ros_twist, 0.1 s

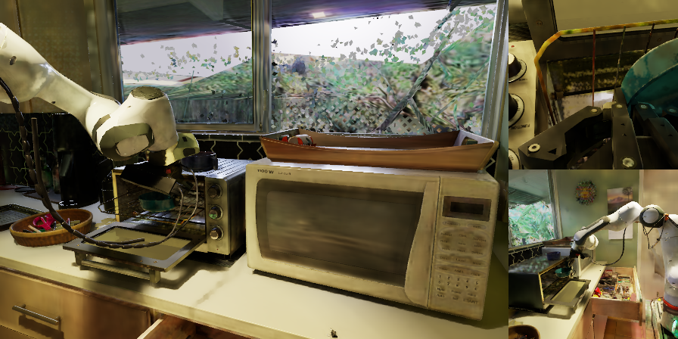R 706 11 181, 44 26 -86, -16 97 21, 5. Camera 52 -625 438, 85 49 -19, 50 -87 -1

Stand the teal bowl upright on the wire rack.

twist: {linear: {x: 0.005, y: 0.002, z: -0.027}, angular: {x: 0.03, y: -0.01, z: -0.03}}
gripper: {position: 0.000}
